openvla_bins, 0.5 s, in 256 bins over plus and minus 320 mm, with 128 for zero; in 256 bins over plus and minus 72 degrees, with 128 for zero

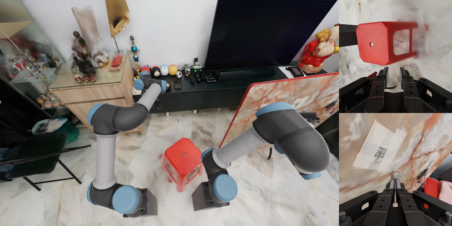R 866 14 849, 64 -42 64, 70 -1 -71, 2. L -97 -56 1123, 34 84 43, -46 -25 85, 21. Camera 1173, -3 -62 -79

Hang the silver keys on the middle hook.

128 128 128 128 128 128 0 128 128 128 128 128 128 62
